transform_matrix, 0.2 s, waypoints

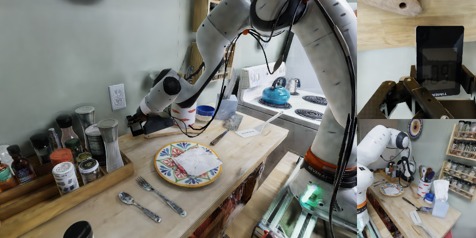R 692 267 66, 71 6 -70, 0 100 9, 60. Camera 27 631 472, 63 -63 -45, -69 -72 4
matrix: -0.707 0.005 0.707 0.692 0.065 0.996 0.059 0.267 -0.704 0.088 -0.705 0.066; gripper: 0.060

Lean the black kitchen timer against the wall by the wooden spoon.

matrix: -0.692 0.005 0.722 0.687 0.059 0.997 0.050 0.264 -0.719 0.077 -0.690 0.075; gripper: 0.020
